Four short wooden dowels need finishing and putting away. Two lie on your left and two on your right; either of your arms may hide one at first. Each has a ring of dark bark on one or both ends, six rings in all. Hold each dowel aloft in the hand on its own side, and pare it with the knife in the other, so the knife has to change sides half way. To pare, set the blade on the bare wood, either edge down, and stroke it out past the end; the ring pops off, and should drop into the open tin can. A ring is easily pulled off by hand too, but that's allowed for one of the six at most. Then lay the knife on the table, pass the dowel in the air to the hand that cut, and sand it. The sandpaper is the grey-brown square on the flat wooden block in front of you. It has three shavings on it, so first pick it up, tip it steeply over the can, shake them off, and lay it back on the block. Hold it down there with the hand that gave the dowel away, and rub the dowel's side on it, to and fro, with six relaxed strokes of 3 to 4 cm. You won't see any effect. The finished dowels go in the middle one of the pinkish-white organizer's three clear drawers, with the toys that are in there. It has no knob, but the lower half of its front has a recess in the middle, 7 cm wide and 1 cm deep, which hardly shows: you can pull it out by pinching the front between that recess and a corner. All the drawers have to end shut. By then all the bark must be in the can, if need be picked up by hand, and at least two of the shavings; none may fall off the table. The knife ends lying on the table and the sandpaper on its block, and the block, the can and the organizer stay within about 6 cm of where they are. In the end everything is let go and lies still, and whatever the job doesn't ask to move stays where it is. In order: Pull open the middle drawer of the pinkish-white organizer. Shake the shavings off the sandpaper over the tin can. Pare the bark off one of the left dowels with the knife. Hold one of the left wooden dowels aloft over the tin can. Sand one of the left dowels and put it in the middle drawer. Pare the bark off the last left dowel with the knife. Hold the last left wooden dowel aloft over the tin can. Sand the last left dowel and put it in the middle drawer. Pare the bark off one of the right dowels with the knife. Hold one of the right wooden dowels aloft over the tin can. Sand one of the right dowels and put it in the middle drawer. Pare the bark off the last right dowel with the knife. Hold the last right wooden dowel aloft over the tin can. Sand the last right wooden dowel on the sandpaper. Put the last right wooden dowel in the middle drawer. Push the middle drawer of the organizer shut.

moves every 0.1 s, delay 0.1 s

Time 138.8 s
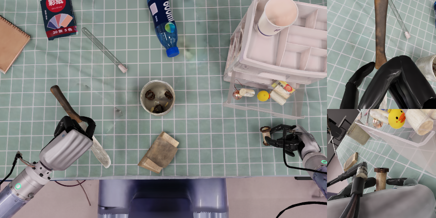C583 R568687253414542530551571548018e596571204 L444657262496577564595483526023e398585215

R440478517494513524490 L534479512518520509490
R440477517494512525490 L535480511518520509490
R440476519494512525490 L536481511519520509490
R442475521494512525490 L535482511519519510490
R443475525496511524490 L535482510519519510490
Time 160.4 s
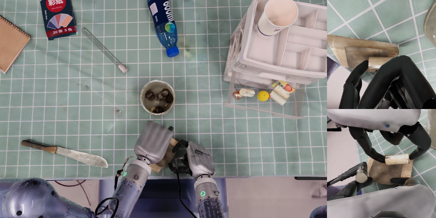C583 R504693234418557500527539588035e576618204 L496692246534593484544499590048e444599226

R502504497 L492501505
R502504497 L491501506
R502504497 L490501506
R502504497 L492500505
R502504497 L495500503
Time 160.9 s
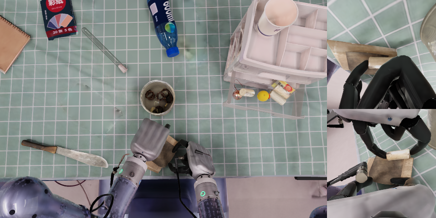C583 R504693234418557500527539588035e576618204 L493692248534593484544499590048e442598226

R502504497 L498501501
R502504497 L499501500
R502504497
R502504497
R502504497
R502504497
R502504497
R502504497
R502504497
R502504497
R502504497
R502504497
R502504497 L502500497
R502504497 L505501494
R502504497 L507501492
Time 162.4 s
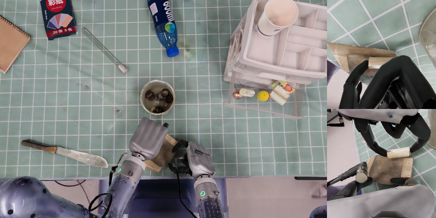C583 R504693234418557500527539588035e576618204 L492692248533593486543499590048e442598226

R502504497 L510501490
R502504497 L512501488
R502504497 L514501486498501499490
R502504497 L515501485497501498490
R502504497 L514501486497501498490
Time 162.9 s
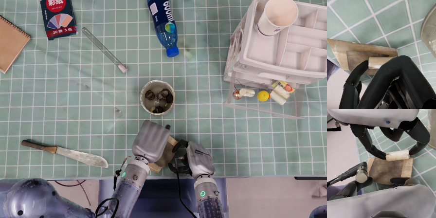C583 R504693234418557500527539588035e576618204 L495692246532594487542499591048e445600225

R502504497 L513501486
R502504497 L514500485
R502504497 L508501491
R502504497 L502501495
R502504497 L497501499
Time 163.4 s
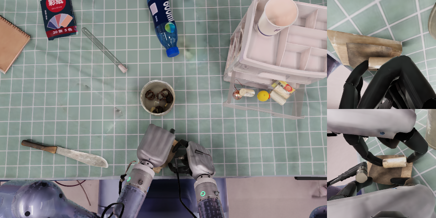C583 R504693234418557500527539588035e576618204 L497692244533593486542499591048e446601225

R502504497 L495501501
R502504497 L493501503
R502504497 L491501505
R502504497 L489501506
R502504497e497497504 L487501507
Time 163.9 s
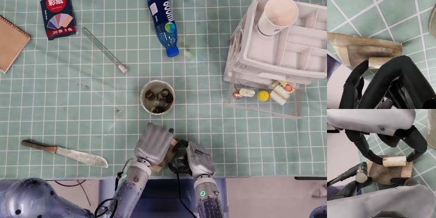C583 R503693234418557500527539588036e576618204 L495692245534593484544500590048e443599225

R503504496e497497505 L489500507
R503504496 L490500507
R503504496 L496500502
R503504496 L502501497
R503504496 L505501494
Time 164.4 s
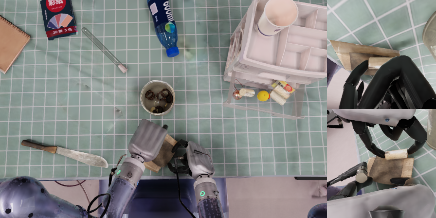C583 R503693234418557500527539588036e575618205 L492692247533593485543500590048e441598226

R503504496 L508500491
R504504497 L511500489
R503504497 L513501487
R503504497 L514501486
R503504497 L514501486
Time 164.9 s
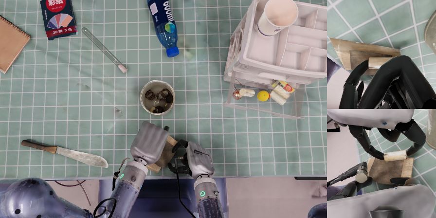C583 R503693234418557500527539588036e575618205 L494692245532594487542499591048e443600225

R503504497 L514500486
R503504497 L514500486
R503504497 L508501491
R503504497 L502502495
R503504497 L498501499
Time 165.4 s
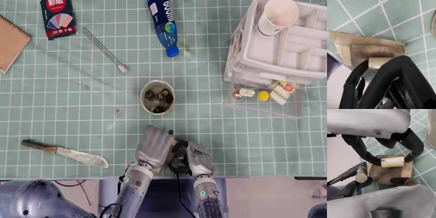C583 R503693234418557500527539588036e575618205 L496692243533593486542499591048e445601224

R503504496 L496501501
R502504496 L493501502
R502504497 L491501504
R503504497 L489501506
R503504497 L489500507
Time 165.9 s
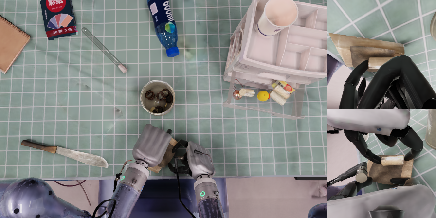C583 R503693234418557500527539588036e575618205 L494692244534593484544500590048e442600225

R503504497 L489500507
R503504497 L489500507
R503504497 L497500501
R503504497 L503500496
R503504497e497497504 L507500493
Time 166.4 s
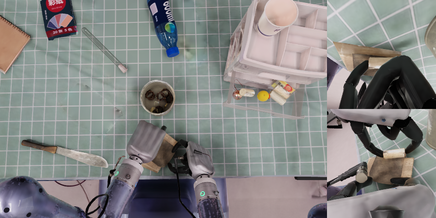C583 R503693234418557500527539588036e575617206 L491692246533593485543500590048e440599226

R503504497e497497504 L509500491
R503504496 L511501489
R503504497 L513501488
R503504497 L515500487
R503504497 L516500485498502498490
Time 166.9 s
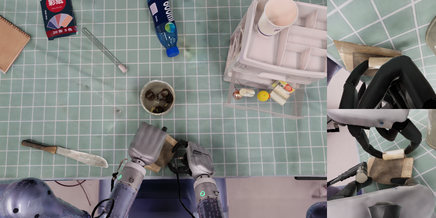C583 R503693234418557500527539588036e574617206 L493692244532594486542499591048e442601225

R503504497 L515500486
R503504497 L513500487
R503504497 L511497491
R503504496 L509495495
R497492504 L501485501
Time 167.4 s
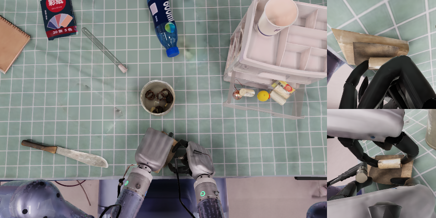C583 R503693234418557500527539588036e574616207 L497692240532593484543501590048e444602224

R491480512 L494476506
R491483512 L496482505
R495492507 L501492502
L504497499
R499498502 L504497499
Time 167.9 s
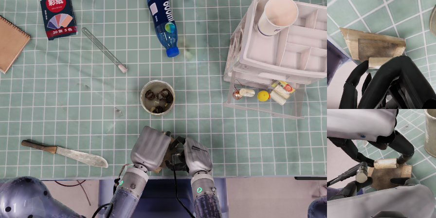C583 R501689236419558499528541587036e573614210 L494687242532593484543501590048e442598226

R499498502 L504498499
R499498502 L503498500
R499498501 L502498500
R499498501
hold
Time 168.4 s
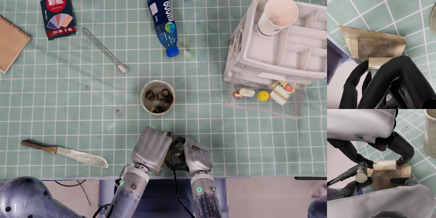C583 R501689237419558499528540587036e574613210 L495686241533593484543500590048e440597226

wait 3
R506495503504495498505 L498500503498502494490
R512491506509491497505 L496499506497504489490
R514486509514486495500 L489498510495506485490
R513482509516482494500 L490497512493507481490
R508478510518480493500 L486495515492508482490
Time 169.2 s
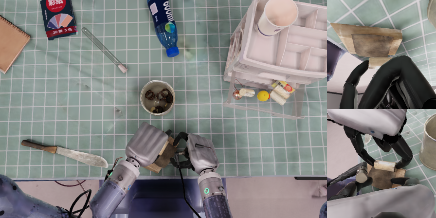C583 R506682241423563495512522597036e578608211 L495684245554580474549495587048e427594226

R504478510519480493500 L487494514491508484490
R497477511520479493500 L488492513492508487490
R495478512520479492500 L490492512492507489490
R492478512520480492500 L493490512493507491490
R491479512521481492500 L493489512493507492490
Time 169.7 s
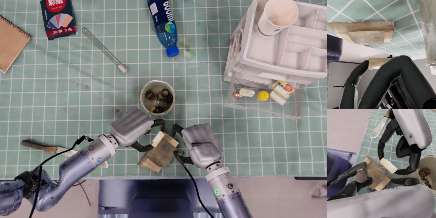C583 R504670247433574494477487596036e581598214 L491678250570555454557495582048e412589223

R489480512521481492500 L495487512492506492490
R489481512521481492500 L495487512493507494490
R488481511521482492500 L499482512492507493490
R487483511520483492500 L501479512491508492490
R489487509516486494500 L503479510492508492490
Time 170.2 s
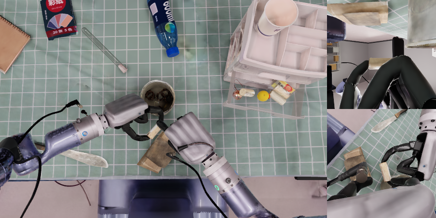C583 R498659253444583505445459573036e579592217 L491668257572532439565500576048e414587224

R492490507513489495500 L505480508493508493490
R496496503507494497500 L503490503496504497490
hold
R502502500 L499502498
R501502499
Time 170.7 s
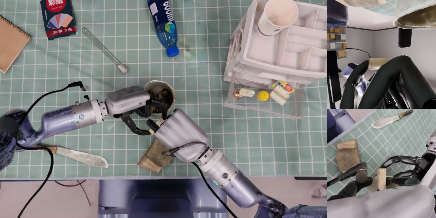C583 R495656255446584509437453561036e576590219 L492662258570523432570500572048e419589225

R501502500
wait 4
R497507503
R494513506
R492515507
R492513507
R495507504500500500460
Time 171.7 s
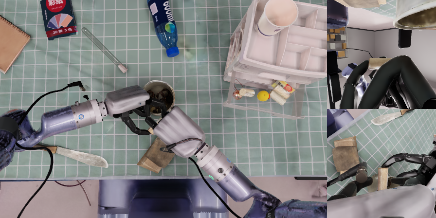C583 R493663258447584509436453561037e575593219 L492663258570523432569500572048e419588225

R497502501500500500460
R499499500500500501487
R499499500500500501487
R499499500500500500487
hold
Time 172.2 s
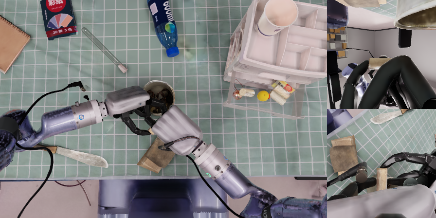C583 R493663258447584509436453562019e573594220 L492663258570523432570500572048e419588225

hold
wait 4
L500500501500500500530
L500500501500500500530
L500501500500500500523
L501500498500501499506
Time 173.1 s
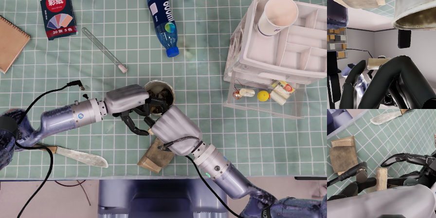C583 R493663258447584509436453562019e573594220 L492663259570524433569500572064e419589225

L501500498
L501500498
hold
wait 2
L493493506
L485485513501499501500
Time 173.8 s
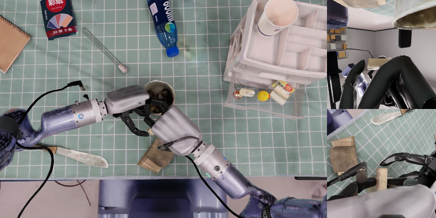C583 R493663258447584509436453562019e574593220 L491662259570522432570500572064e416587225

R515499504501499497490 L465486514509494505500
R530499508501497494490 L451489511515491508500
R550499512503495489490 L442494503514488509500
R561499513504493486490 L440496499514487509500
R567498514504493484490 L439499493513486510500
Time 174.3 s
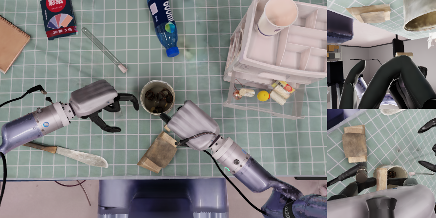C583 R510662262456590508428460556019e579584219 L467659261572548450560492579064e404575218

R569497513504493483490 L439500491513486510500
R569497512504492482490 L440499488512486510500
R569497512504492482490 L440499487512485511500
R569496511504492482490 L441498486512484513500
R569496509504493481490 L441498485512484514500
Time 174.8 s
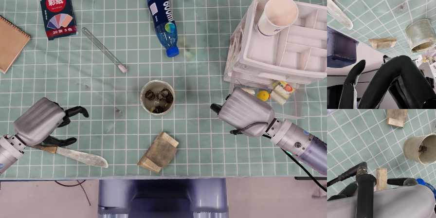C583 R545660270483598510412481543019e584572216 L436660254566573483543483589064e388568203

R570498508503493480490 L444497485511484514500e478497465
R570500508503492479490 L447497484511484514500e480501466
R565508508502491478490e508509495 L459496488509487510500
R558516507501491477490e506517497 L468496491507489508500
R535528504501495485490 L483498496504494505500
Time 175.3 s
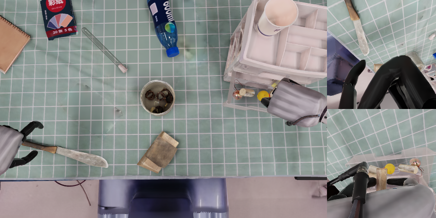C583 R579662276519597516405514529019e587574213 L412659246547588511526475593064e380567190

R514535500500498494490 L496499498
R503534497
R501527498
R499514499
R499505499
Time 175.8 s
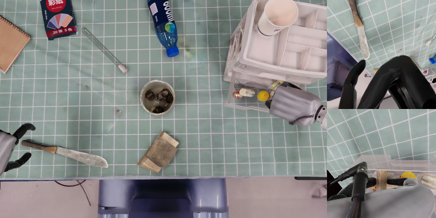C583 R582676276525596517406519528019e588586213 L411659246546588512525474593064e379567188

hold
hold
hold
hold
R500500500500500500525
R500500500500500500525
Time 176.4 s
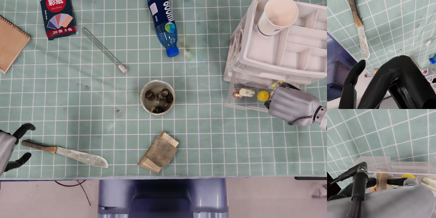C583 R582676276525595517406519528019e588587212 L411659246546588512525474593064e379567188

R500500500500500500513
R500500500500500500505
hold
hold
hold
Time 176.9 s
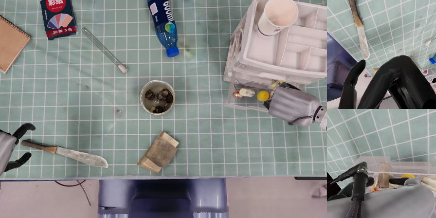C583 R582676276525595517406519528030e588584212 L411659246546588512525474593064e379567188

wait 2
R500487500
R499475500
R500465501502501501500
R501463498503502502500
R501476490509508508500
R499490485515513513500
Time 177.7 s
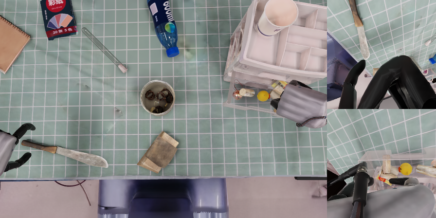C583 R581661275520595524406511532030e591575210 L411659246546588512525474593064e379567188

R500505473515518515496
R498507471517519514500
R494513470516521513500
R492519471515522513500
R489525478514524511500
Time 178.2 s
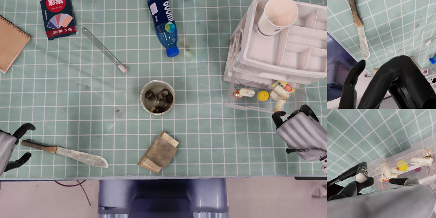C583 R580666261511587548422478559030e600585196 L411659246546588512525474593064e379567188

R488529484514526509500
R486530490512526507500
R486530493510525506500
R487523497508521505500
R490518498506517503500
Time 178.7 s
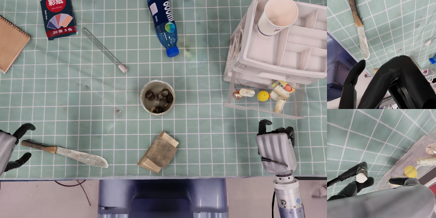C583 R574680257526577558456457579030e595614184 L411659246546588512525474593064e379567188

R495509499504509501500
R498504499
hold
hold
hold
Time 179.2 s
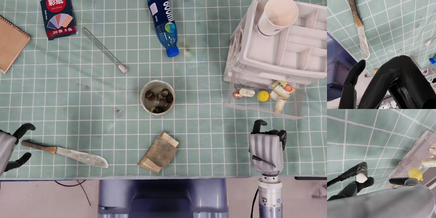C583 R573682256530576558463454580030e589623182 L411659246546588512525474593064e379567188

R501500507
R503500514
R503499518
R503499518
R505500523
R506500527
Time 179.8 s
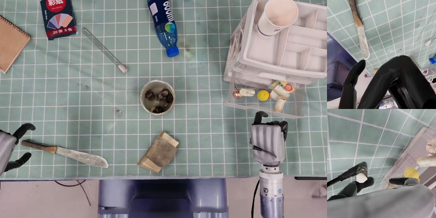C583 R574682265530576558463453580030e588622186 L411659246546588512525474593064e379567188

R507500529
R506500529
R506500530
R506500530
R504499523
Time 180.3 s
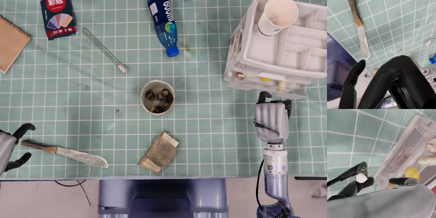C583 R578682280530576558463453580030e585622192 L411659246546588512525474593064e379567188

R503499517
R502500513
R502500512
R500500507
R499500503
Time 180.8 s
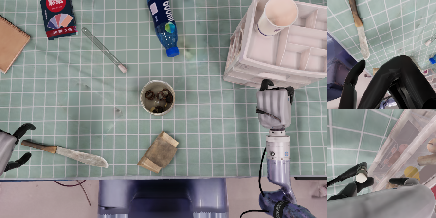C583 R579682286530576558463453580030e582622194 L411659246546588512525474593064e379567188

hold
hold
R497500489
R494500477
R495497469496497508540
R497493467492495514540
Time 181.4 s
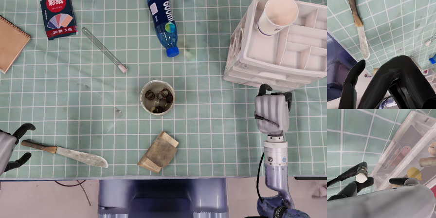C583 R576682278525579556464454581045e587617192 L411659246546588512525474593064e379567188

R503484467489495517520
R502480466487494521506
R502474464486494521500
R503472462485494520500
R501469462484495519500
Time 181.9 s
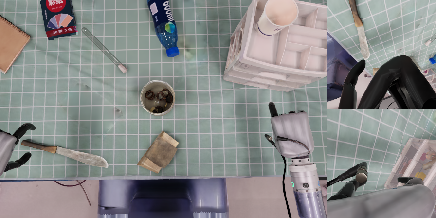C583 R575671261486592537472461588063e603593188 L411659246546588512525474593065e379567188

R501468463484496517500
R500473469487497513500
R500479475490497509500
R500490486495498505500
R501497496
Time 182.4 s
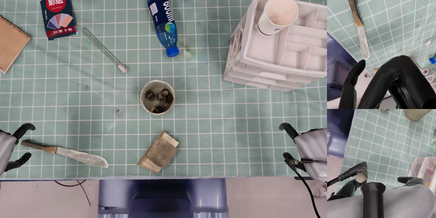C583 R575658247464592516475474593063e607570185 L411659246546588512525474593065e379567188

R500500498
hold
hold
hold
hold
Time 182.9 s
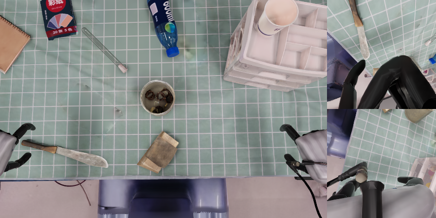C583 R575659247464592516475474593063e607569184 L411659246546588512525474593065e379567188

hold
hold
hold
hold
hold
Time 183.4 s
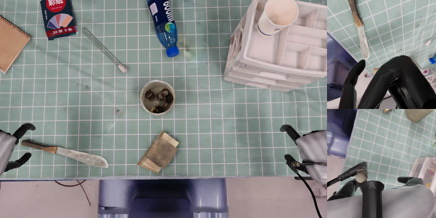C583 R575659247464592516475474593063e607569184 L411659246546588512525474593065e379567188

hold
hold
hold
hold
hold
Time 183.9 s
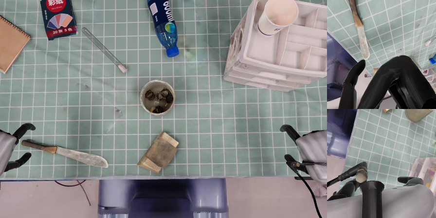C583 R575659247464592516475474593063e607569184 L411659246546588512525474593065e379567188

done
